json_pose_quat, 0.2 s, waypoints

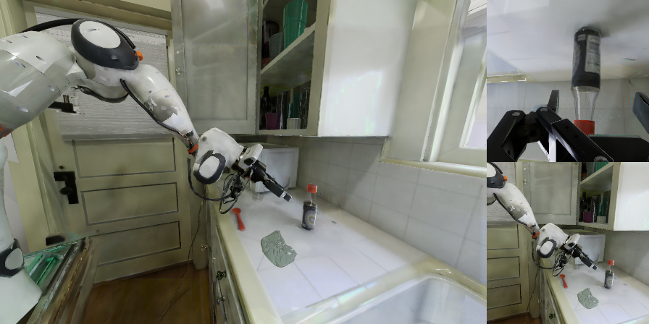R 700 -128 138, 67 -43 -61, 53 85 -1, 76. Camera 289 -475 353, 54 82 -19, 83 -55 1
{"arm": {"position": [0.700, -0.128, 0.138], "rotation": [0.425, 0.245, 0.862, -0.128], "gripper": 0.076}}

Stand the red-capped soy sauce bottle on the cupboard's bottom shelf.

{"arm": {"position": [0.706, -0.132, 0.148], "rotation": [0.434, 0.250, 0.856, -0.129], "gripper": 0.077}}
